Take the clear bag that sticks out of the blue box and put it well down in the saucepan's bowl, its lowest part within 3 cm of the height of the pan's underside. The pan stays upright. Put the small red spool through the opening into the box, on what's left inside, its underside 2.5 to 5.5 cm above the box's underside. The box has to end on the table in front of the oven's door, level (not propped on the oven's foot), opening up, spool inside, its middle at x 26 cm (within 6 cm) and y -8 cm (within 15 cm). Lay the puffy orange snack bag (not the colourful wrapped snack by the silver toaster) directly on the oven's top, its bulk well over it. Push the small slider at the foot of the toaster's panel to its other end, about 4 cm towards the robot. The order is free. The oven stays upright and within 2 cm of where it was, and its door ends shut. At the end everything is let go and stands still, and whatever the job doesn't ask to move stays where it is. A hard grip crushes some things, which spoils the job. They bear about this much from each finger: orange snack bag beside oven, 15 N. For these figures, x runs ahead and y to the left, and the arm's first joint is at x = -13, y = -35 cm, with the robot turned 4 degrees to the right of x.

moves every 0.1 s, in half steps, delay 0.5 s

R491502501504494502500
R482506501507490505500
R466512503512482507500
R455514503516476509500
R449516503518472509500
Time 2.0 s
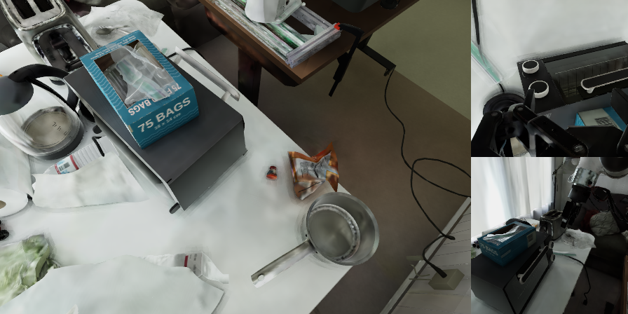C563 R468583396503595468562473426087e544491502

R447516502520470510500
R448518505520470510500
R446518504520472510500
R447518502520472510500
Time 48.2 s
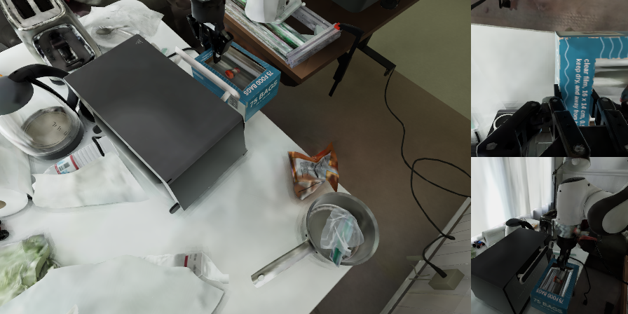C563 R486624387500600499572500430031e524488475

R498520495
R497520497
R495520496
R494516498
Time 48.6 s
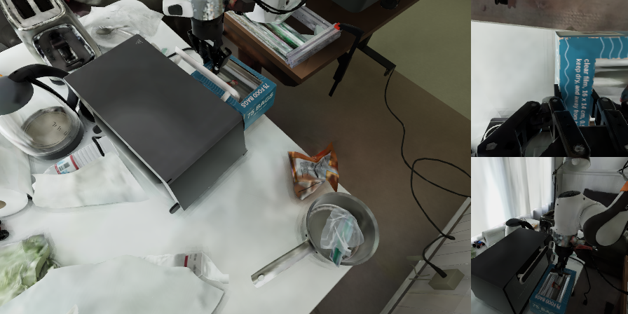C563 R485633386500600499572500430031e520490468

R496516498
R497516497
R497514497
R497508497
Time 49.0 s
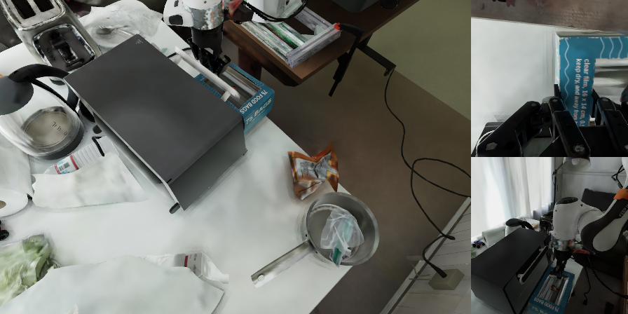C563 R485637385500600499572500430031e517491464

hold
R500500500500500500522
R500500500500500500522
R499502502500500500522
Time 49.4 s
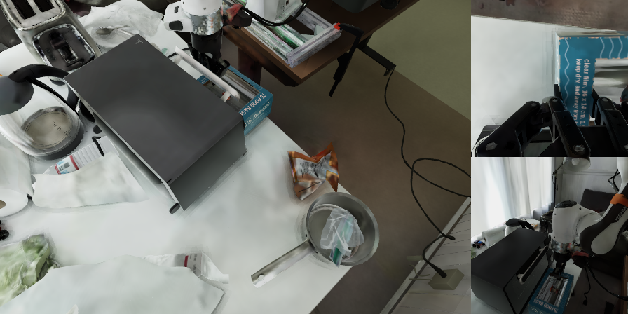C563 R484640384500600499572500430031e516492461

R499502502500500500515
R501502503500500500506
hold
hold
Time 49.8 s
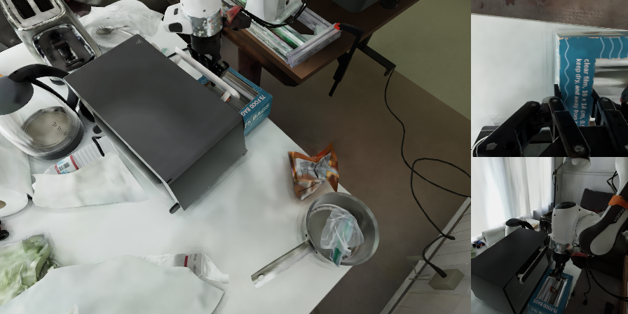C563 R484640384500600499572500430038e515492461

hold
hold
R500478500
R500454500
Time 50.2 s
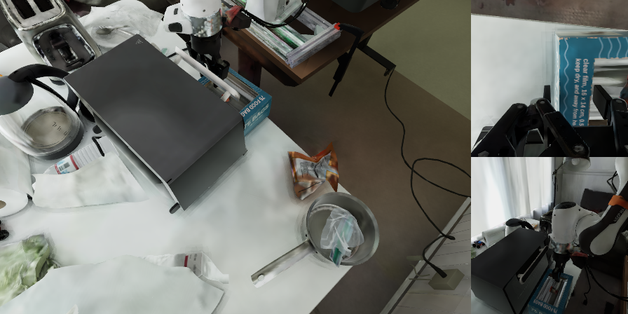C563 R484640384500600499572500430053e516492462

R506428500498496504500
R515420500500494506500
R529452499497488518500
R534480497497482529500
R542500493495480533500
R538496492493482532500
R534486486493482534500
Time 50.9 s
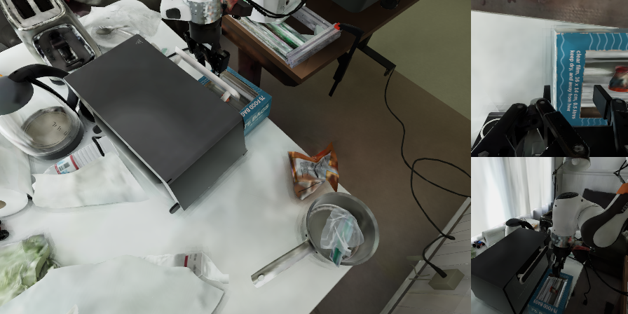C563 R485628384497600498574501432053e521490469

R538490487493482534500
R544492483493482532500
R541490480495480533500
R547490476494480534500
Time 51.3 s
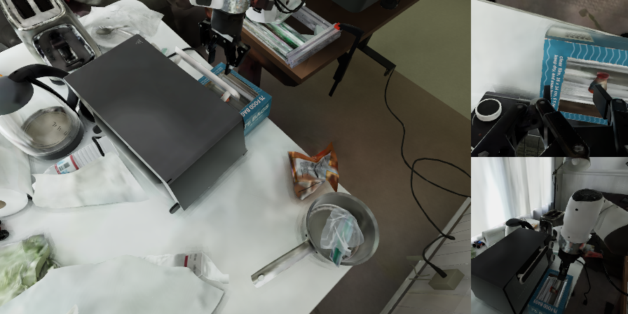C563 R493625382477597493581515443053e527488475

R553492470494482534500
R560500469496482531500
R560504469498484527500
R545504475498488521500
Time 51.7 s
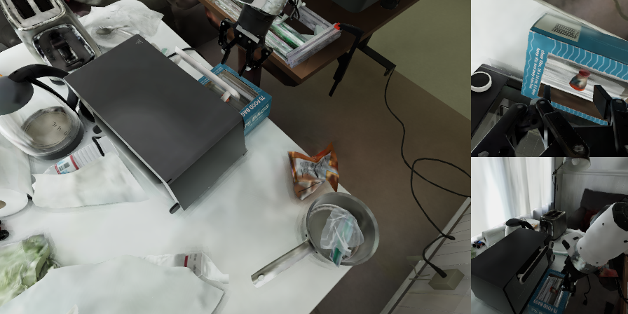C563 R502623379457589484583532455053e532488475

R547506476499490519500
R553508470500488522500
R558508470498488521500
R556508469498488521500
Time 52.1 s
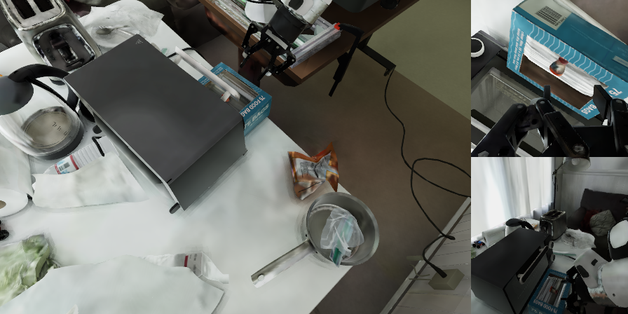C563 R513623374443578475581547465053e534489471

R552506467499486523500
R559508466497488523500
R562510465498488521500
R555506462500486522500
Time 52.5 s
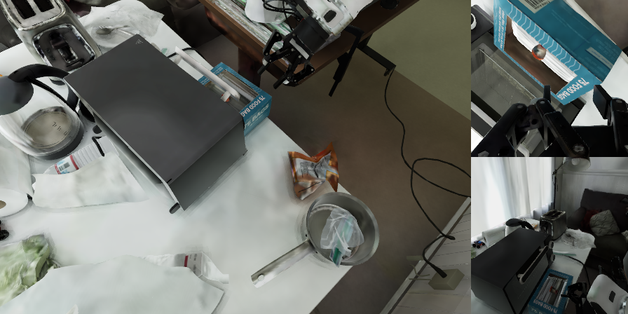C563 R526624368434568468575560473053e531492459

R555506460499486523500
R559508457498488521500
R558510455499490519500
R554508453501490520500
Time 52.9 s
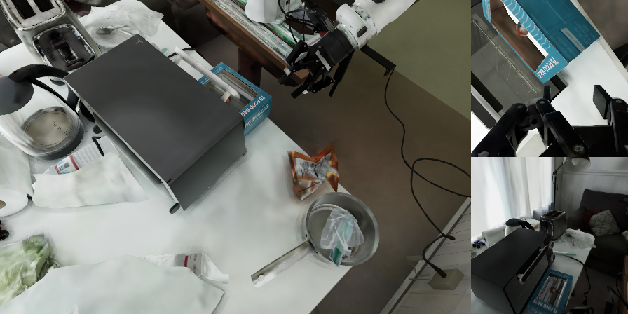C563 R538626362428557460568571480053e530499444

R534504469499494513500
R534508471498496510500
R538510461499494508500
R555518451500494511500
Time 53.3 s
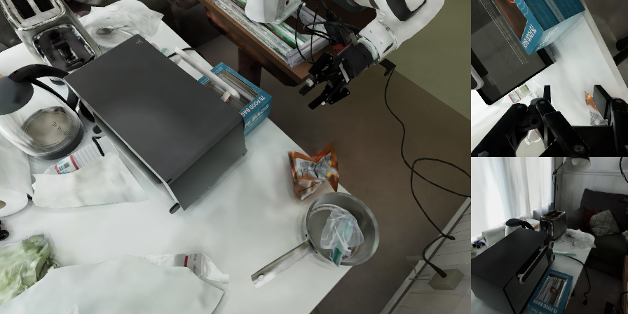C563 R550628354425546453559580486053e533507432

R537514468499498508500
R528506468499498508500
R527506466500496506500
R532512464500496506500
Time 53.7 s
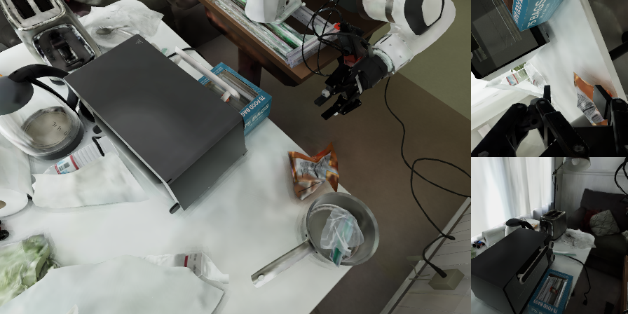C563 R559630347425541448553584488053e539515424

R528512473500498506500
R519504480500498506500
R515500480
R511502483
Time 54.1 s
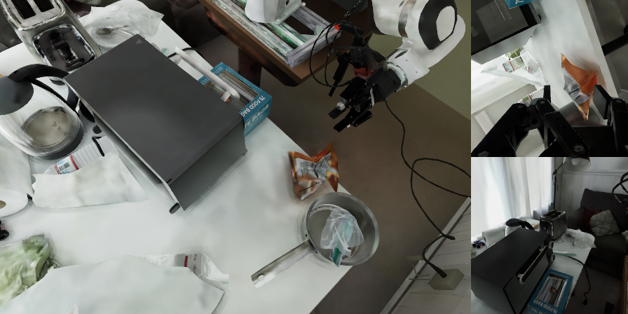C563 R566632340424537446550586490053e544523419

R510502487498500504500
R509502489
R511502489500498504500
R510502487
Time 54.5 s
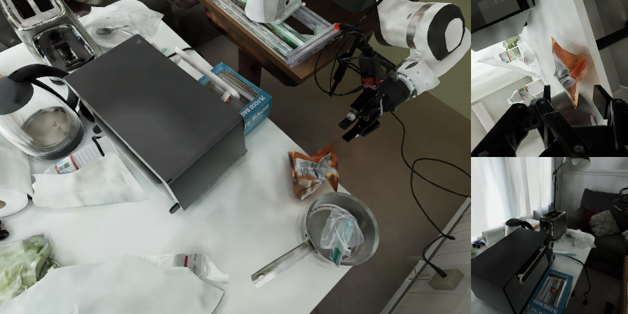C563 R571634335424535445547588490053e548528417

R507500488
R504500495
hold
hold
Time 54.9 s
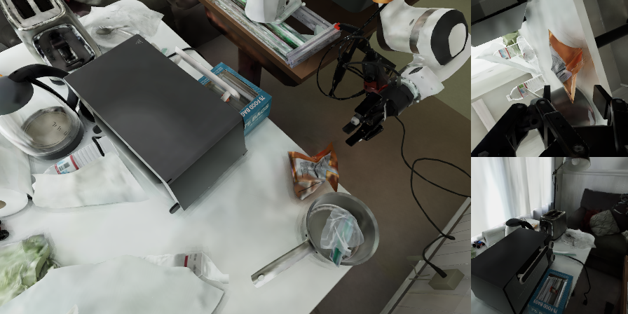C563 R573636333424534444546588490053e549530416

hold
hold
hold
hold
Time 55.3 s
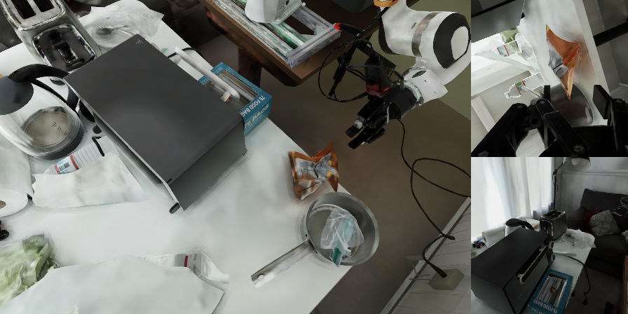C563 R574636331424533444546588491053e550532415

hold
hold
R487506488499500502500
R474512479
R461520464
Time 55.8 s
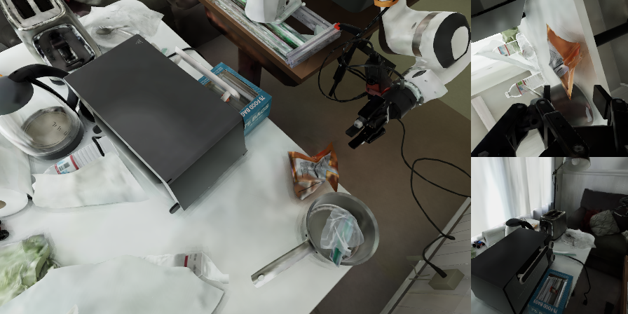C563 R574636331424533444545589491053e550532415

R460522462499500502500
R474514474
R482514482
R483512484
R480512481
R483512482
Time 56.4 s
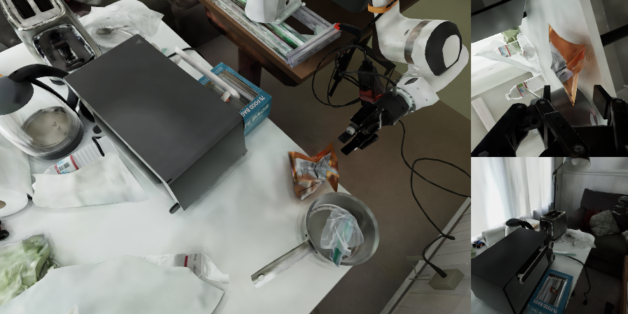C563 R567638326423531444544589490053e549533414

R488508487
R487508488
R489510489
R490510492
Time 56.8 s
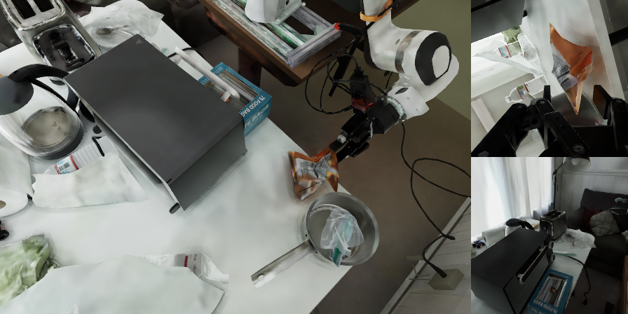C563 R563640323423530444543590489053e548535413

R491508490
R489508489
R491508490
R495506496
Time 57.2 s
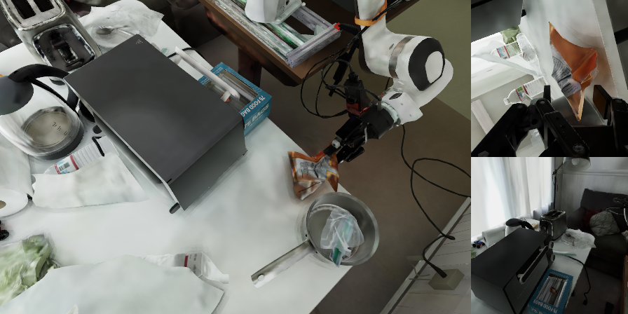C563 R560641320423531444543590490053e547535412

hold
hold
hold
R503506499501498498500
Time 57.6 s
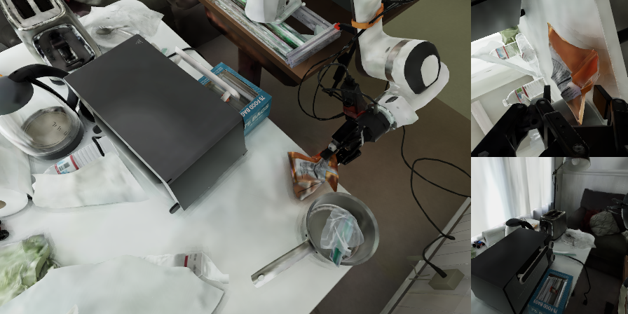C563 R558642319423531444543590489053e546536412

R504508502502496496500
R502506501502496496481
R497500501501498498481
R498498499500500500484
R500500500500500500494
hold
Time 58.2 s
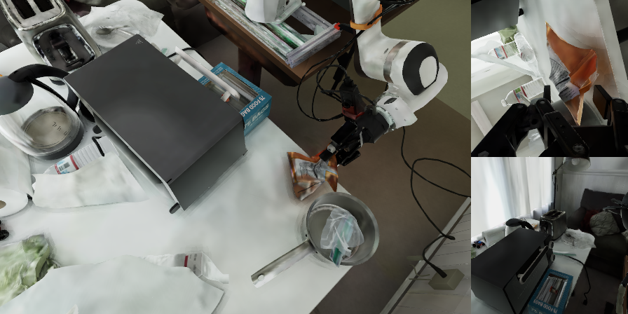C563 R558643319424532443544589491053e546536412

hold
hold
hold
hold
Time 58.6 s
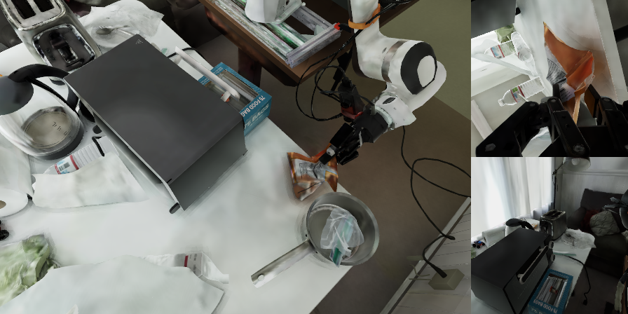C563 R558644318425532443545589491034e545535412

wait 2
R500500500
R500498500
hold
R500500500
R497486501497500501500
R497472503496500505500
R496454505495500507500
R500448506494500508500
R498468506
R498490504
R497504501
hold
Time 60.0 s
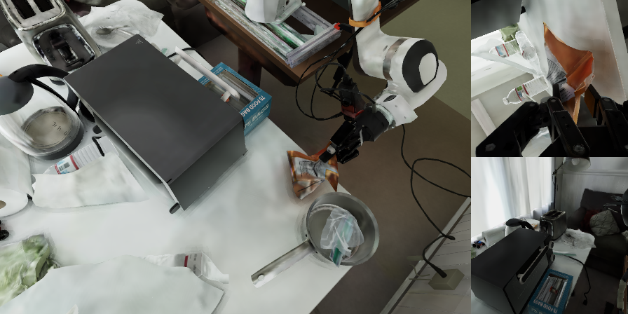C563 R558640319424530442543590489034e545534412

hold
hold
R493486517
R483472530500504500500
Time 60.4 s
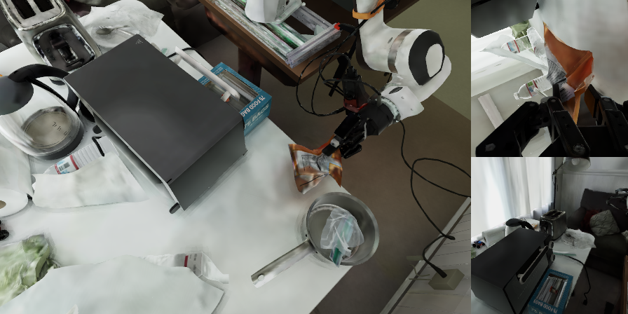C563 R557635319423526442540591487034e546531414

R468446556499508502500
R461432568497510501500
R454424576497512501500
R451420577497512501500
R448416569499508502500
R449416566498504504500
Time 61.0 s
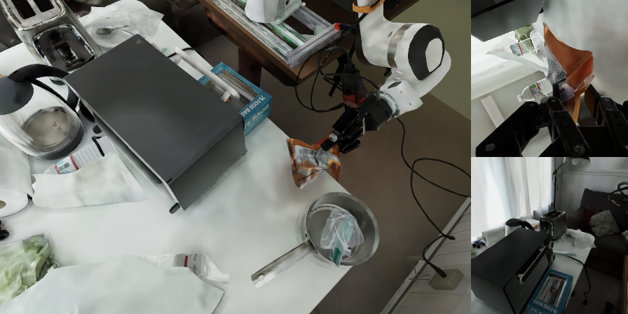C563 R554629324421526444540591486034e544525418

R444414557498502504500
R443412550498502504500
R431418532498502504500
R416424520498502504500
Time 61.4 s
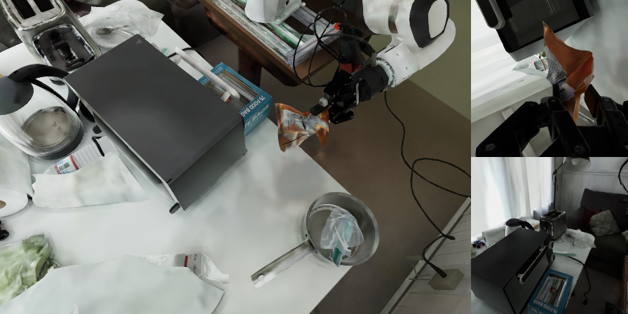C563 R546615337417524449537591481034e541512428

R418450499501504498500
R429468488504504495500
R438478483505506493500
R458486491
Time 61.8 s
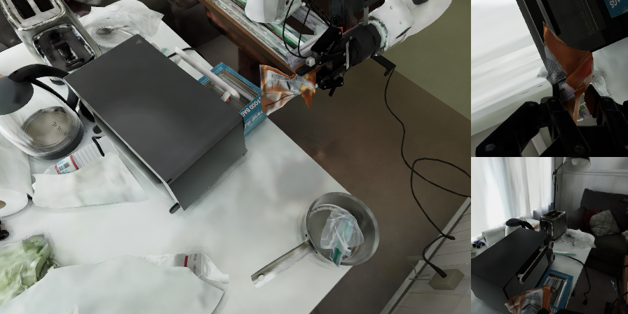C563 R533595348415519451534592478034e537498446

R456488486502502494500
R449490481504502495500
R427486472505504493500
R453490478
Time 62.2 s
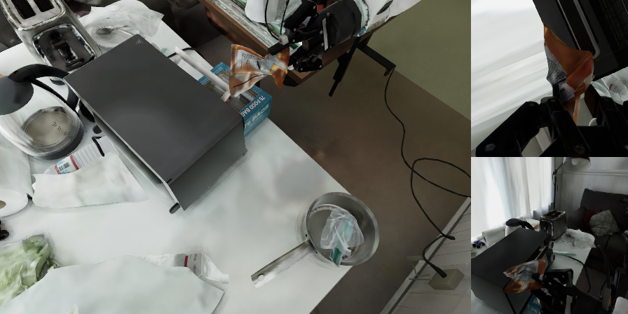C563 R517586347414522455535591478034e534492458

R461494480502502496500
R453494478502504496500
R429492468505506493500
R452496474504502495500
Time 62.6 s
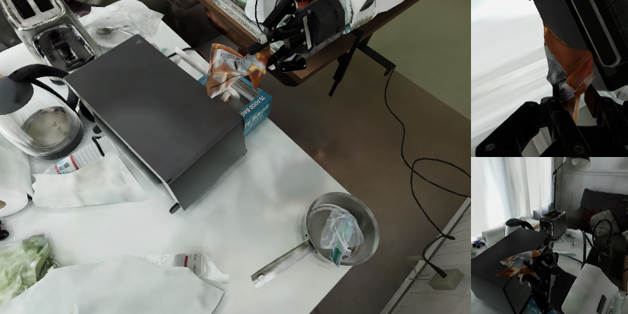C563 R508584344413526457538590478034e532492460

R461496480502502496500
R453494478502504496500
R430492469505504493500
R452496474504502495500
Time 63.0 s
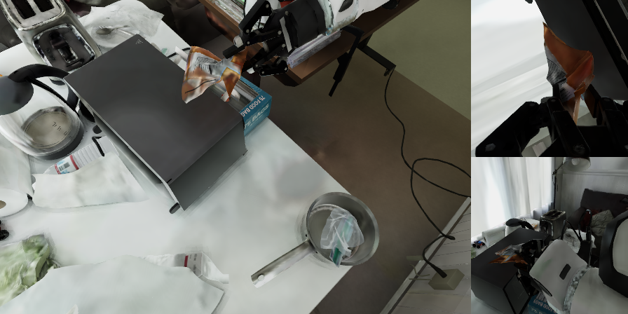C563 R495582338413530461541589478034e529492459

R465508481502502496500
R467518486
R454522481502502496500
R462518482
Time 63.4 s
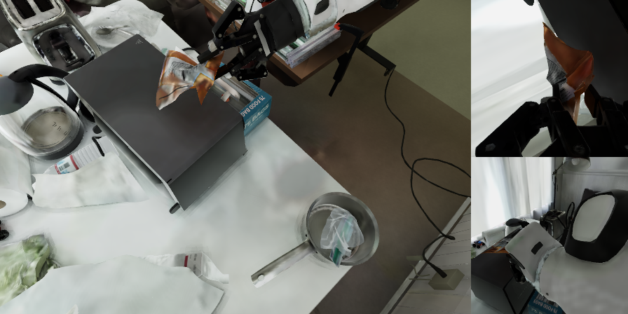C563 R484581334413534464543588479034e526492457

R481508488
R490512494
R491516496
R490518498
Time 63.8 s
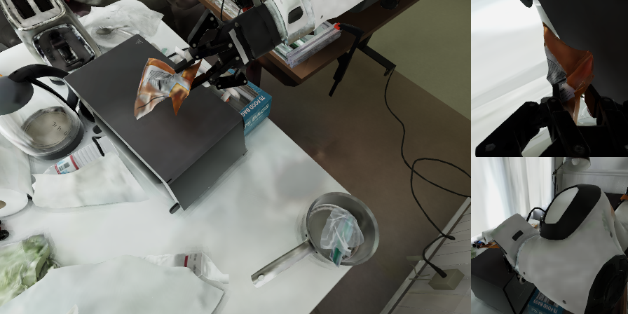C563 R478583331413536465545587479034e524494454

R493514497
R494512498
R493514497
R493514497
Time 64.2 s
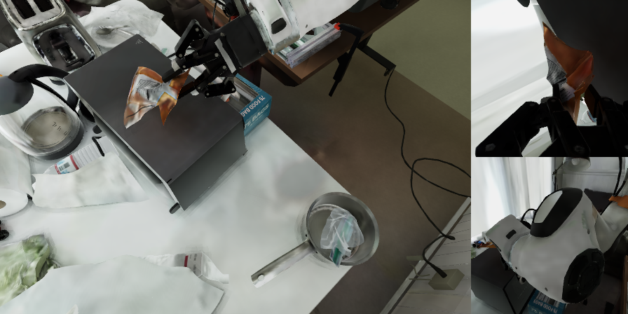C563 R474585329414537466546587479034e522495451

R495508496
hold
R500500500500502500522
R500500500500502500522
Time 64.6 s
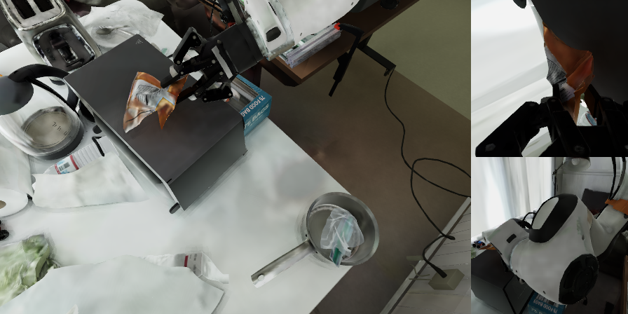C563 R472589328414537466545587479034e521496449

R500500500502500501520
R500502500502500501510
hold
hold
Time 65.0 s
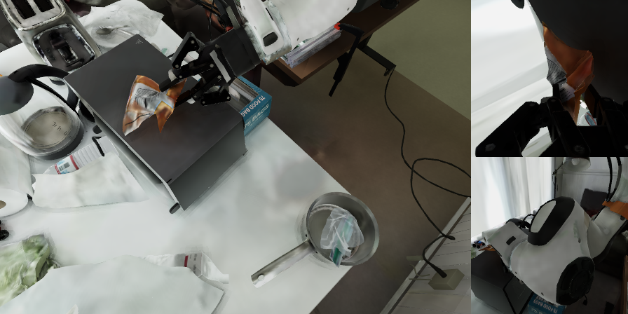C563 R472590328414537466546586479036e520497448

hold
hold
R513494505
R526488511
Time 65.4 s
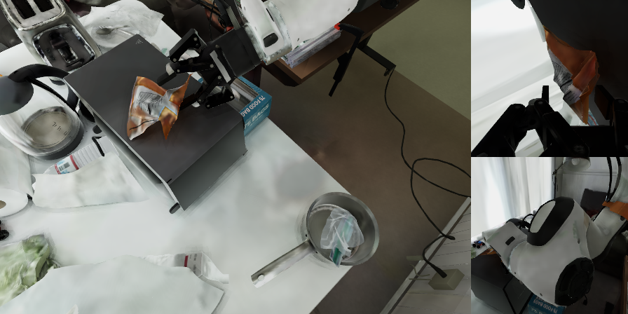C563 R472590328413537466545587479056e520497448

R543478518
R550472525
R532482517
R523484518499498502500
R519486517499496502500
R529480518498494504500
